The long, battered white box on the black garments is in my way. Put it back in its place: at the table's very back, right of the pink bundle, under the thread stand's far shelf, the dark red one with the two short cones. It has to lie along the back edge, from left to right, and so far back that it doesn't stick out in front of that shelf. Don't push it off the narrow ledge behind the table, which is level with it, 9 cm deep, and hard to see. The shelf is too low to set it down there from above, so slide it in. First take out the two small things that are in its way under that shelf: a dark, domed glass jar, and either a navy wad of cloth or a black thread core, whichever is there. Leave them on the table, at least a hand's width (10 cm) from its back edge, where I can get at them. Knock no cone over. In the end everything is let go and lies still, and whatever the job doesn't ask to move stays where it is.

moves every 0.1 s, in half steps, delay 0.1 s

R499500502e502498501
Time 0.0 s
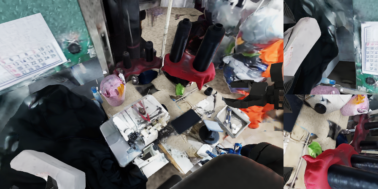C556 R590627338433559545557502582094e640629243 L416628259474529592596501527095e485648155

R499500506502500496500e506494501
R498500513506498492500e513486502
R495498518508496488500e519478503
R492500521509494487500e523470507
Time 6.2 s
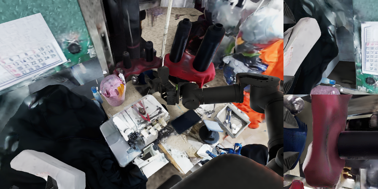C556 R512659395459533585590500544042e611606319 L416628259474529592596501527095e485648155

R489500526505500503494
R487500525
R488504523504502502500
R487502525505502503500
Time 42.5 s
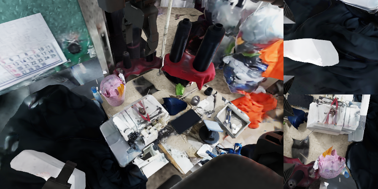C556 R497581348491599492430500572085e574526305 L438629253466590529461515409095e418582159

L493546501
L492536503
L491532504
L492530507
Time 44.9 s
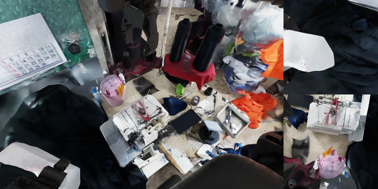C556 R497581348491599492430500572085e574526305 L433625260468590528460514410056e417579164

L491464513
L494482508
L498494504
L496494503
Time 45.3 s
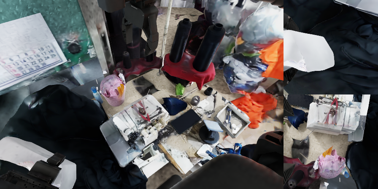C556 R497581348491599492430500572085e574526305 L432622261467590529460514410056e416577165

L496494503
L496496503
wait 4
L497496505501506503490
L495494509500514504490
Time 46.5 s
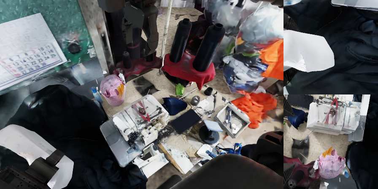C556 R497581348491599492430500572085e574526305 L430619265468587538440512421056e416577165

L483484520502532510490
L483484520504534511490
L485484521504534511490
L486484522502534510490
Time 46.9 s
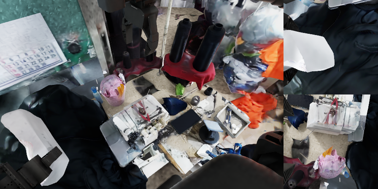C556 R497581348491599492430500572085e574526305 L427616269472584547421508439056e416576165

L487484525502534510490
L489484526503534508490
L493484528502534505490
L495484529502532505490
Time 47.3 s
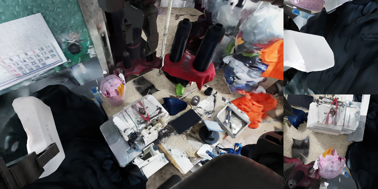C556 R497581348491599492430500572085e574526305 L425613275481582555408504462056e415573169

L495484531502534505490
L497486532500534504490
L501486534500534504490
L504486536499534502490
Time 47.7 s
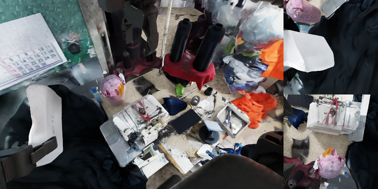C556 R497581348491599492430500572085e574526305 L425610281492581559401500487056e414568176

L508486538499534502490
L507488539499534502490
L512490542498536499490
L516488544498536499490
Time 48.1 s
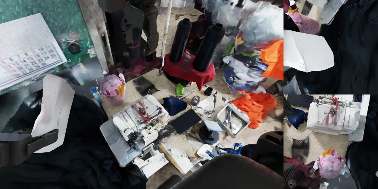C556 R497581348491599492430500572085e574526305 L426608289507581558401499514056e413565185

L522490545498534499490
L526492547496534500490
L533494550496536500490e510468555
L539494556497536501490e514466556
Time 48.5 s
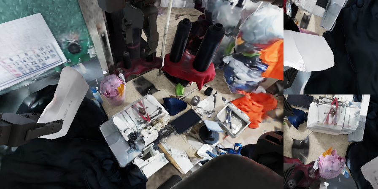C556 R497581348491599492430500572085e574526305 L431606299522583552408500539056e414561196

L541498552494532504490
L547500553494528504490
L541500543496522503490
L541504539495518502490
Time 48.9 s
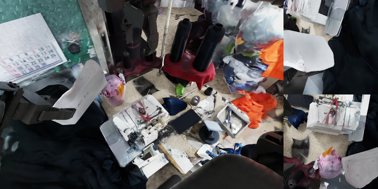C556 R497581348491599492430500572085e574526305 L440606309529585544418499557056e418556208

L549508540495516502490
L558508545495518502490
L557508542495514502490
L558510541496510503490
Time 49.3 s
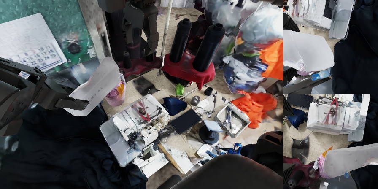C556 R497581348491599492430500572085e574526305 L450607318532587537425499566056e423553220

L559508539496510503490
L562508536497508501490
L565508535
L564510532497504501490
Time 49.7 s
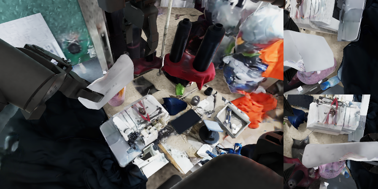C556 R497581348491599492430500572085e574526305 L463609326532588534429499570056e429551230

L559508530e539488542
L552508526e534488535
L538506522
L530506515
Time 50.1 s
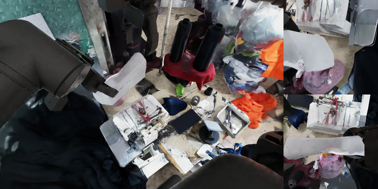C556 R497581348491599492430500572085e574526305 L473610331532589533430499571056e436550238

L526504511498500499490
L521504511
L521502508
L515504505
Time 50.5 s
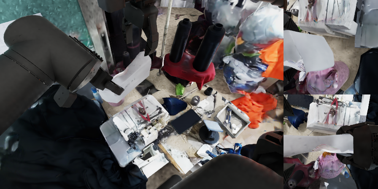C556 R497581348491599492430500572085e574526305 L477611333532589532430499571056e439550241

L513502505
L512502504
L513502505498502499490
L513502505
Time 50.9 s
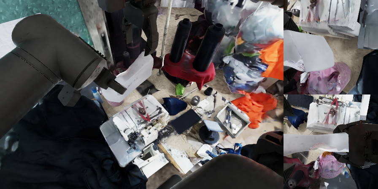C556 R497581348491599492430500572085e574526305 L480611334532589532430500571056e440550243

L509502505
L504502502
hold
hold
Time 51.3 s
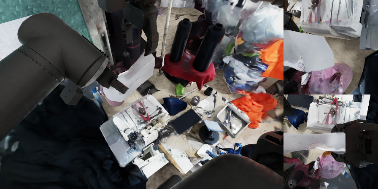C556 R497581348491599492430500572085e574527306 L481611335532589532430500572056e441550243

hold
R495536502e498508508
R484612501e499524524
R483672489496500500500e499538538
R495650479492498498500e500534531
R504572484e501518516
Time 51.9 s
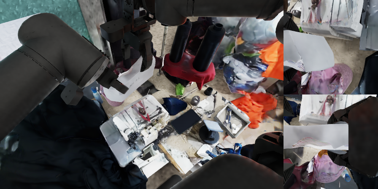C556 R494606347490599491430499572085e574531309 L481611335532589532430500572056e441550244

R501516494
hold
hold
hold
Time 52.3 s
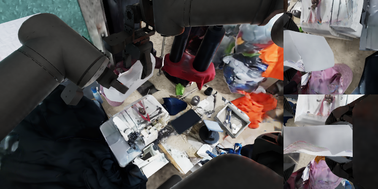C556 R494608347490599490430500572085e574532311 L481611335532589531430500572056e441550244

R500502500500500500460
R500500500500500500460
R500500500500500500460
R500500500500500500460
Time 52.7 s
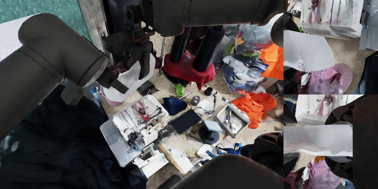C556 R494608347490599490430500572050e574532311 L481612335533589531430500572056e441550244

R501502498500500500460
R501502498500500500460
R501502498500500500460
R501500498500500500460
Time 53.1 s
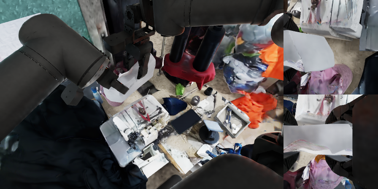C556 R494608347490599490430500572047e574532311 L481612335533589531430500572056e441550244

hold
hold
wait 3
L499498502500498500533
L499498502500498500533
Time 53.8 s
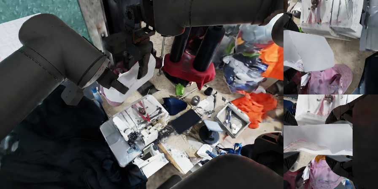C556 R494608347490599490430500572046e575532311 L481611335533589531430500572058e441550244

L499500502499500502529
R498496504 L500508496497500501513
R497494505 L503510495
R497496505 L503508495
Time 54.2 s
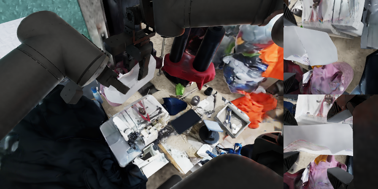C556 R494609346490599490430501571046e575532311 L481611335532589532430499571088e441550244

R497496505 L502504496
R496496503
L496492494
L493480492
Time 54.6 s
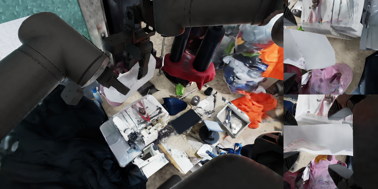C556 R494608347490599490430500572046e574532311 L481611335532589531430500571088e441550243

L488472492
L489478495
L489478495
L489476490
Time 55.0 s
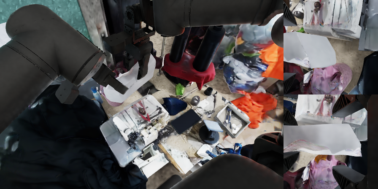C556 R494608347490599490430500572046e574532311 L479606333532589531430500571088e441548241

L485474490
L485474490
L486474488
L492484494
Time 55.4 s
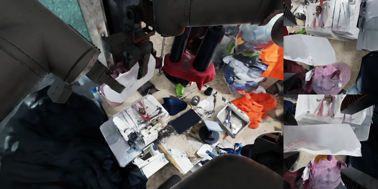C556 R494608347490599490430500572046e575532311 L477601331532589531430500571088e440545239

R505502503 L488486492
R510502507 L485486486
R515502510 L480482483
R516500508501500498490 L482482482
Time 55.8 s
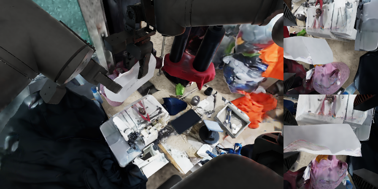C556 R495608348489599490430499572046e575532311 L475599328532589531430500571088e439544236

R514500507 L482482482
R515500505 L482482482
R512502504 L488488489
R512502504499502497490 L488490487
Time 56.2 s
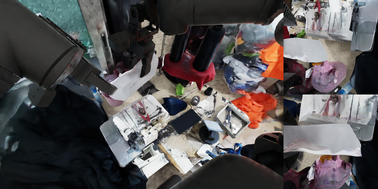C556 R497608349490599491430499572046e577532311 L472595325532589532430500571088e437542233

R514502507 L487490482
R517500511 L481486479
R517498511 L480486481
R517498511501502498490 L480486481
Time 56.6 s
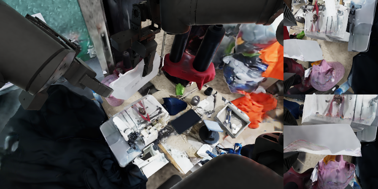C556 R500608351491599491431500572046e578533312 L469593321532589531430500571088e435541229

R517500511 L481486479
R518500509 L483486480
R518500509 L482488482
R520500510501502498490 L480488481
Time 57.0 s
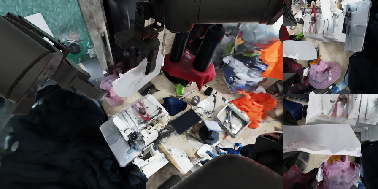C556 R503608353491599492431500573046e580533312 L466591317532589531430500571088e433540225

R520502510 L481486479
R520502510 L481486479
R518502509 L483486480
R516500508501500498490 L484488483
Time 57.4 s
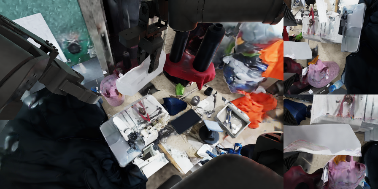C556 R506608355492599492432500573046e582533312 L462588313532589531430500571088e431540221

R514500507 L487490487
R514500507 L489494490
R519502507 L491494491
R518502509501502498490 L491494491e501490485
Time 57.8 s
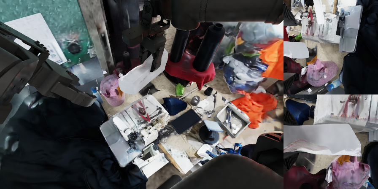C556 R509608357492599493432500573046e583533312 L461587310532589531430500571088e430539218

R516500508 L490492493e501490485
R513502505 L490492493
R513502505 L492494494
R513502505 L494496495
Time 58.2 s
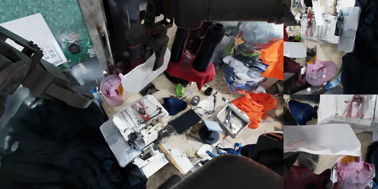C556 R511608359493600494433500574046e585533312 L459586308532589531430500571088e430538216

R511500505 L496496496
R511500505 L496496496
R509500505501502498490 L496496498
R509500505
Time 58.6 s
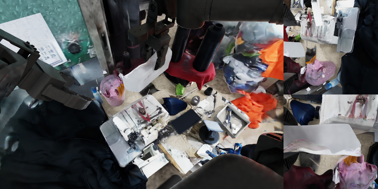C556 R513608360493600494433500574046e585534313 L458585308532589531430500571088e430538215

R508500502
R508502502
R508500502
R508500502
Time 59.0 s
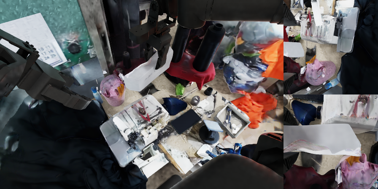C556 R514608361493600494433500575046e586534313 L458585308532589531430500571088e430538215

R507500504
R507500504
R507500504
R508502502
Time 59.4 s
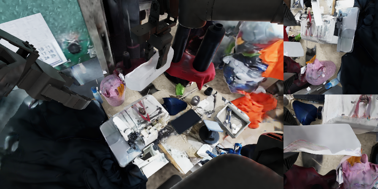C556 R514608361493600494433500575046e586534313 L458585308532589532430500571088e430538215

R507500504
R507500504
R507500504
R508500502
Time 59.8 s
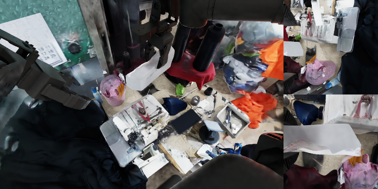C556 R515608362493600494433500575046e587534313 L458585308532589532430500571088e430538215

R506500501
R504500500
hold
hold
hold
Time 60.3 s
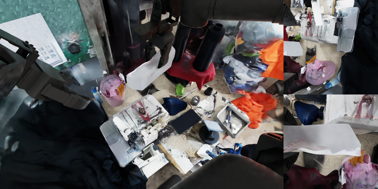C556 R516608362493600494433500575046e587534313 L458585308532589532430500571088e430538215

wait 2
R496526503e495506506
R485588508502502501490e485528521
R479660507499502502490e475556541
R481696493495500502490e471572548
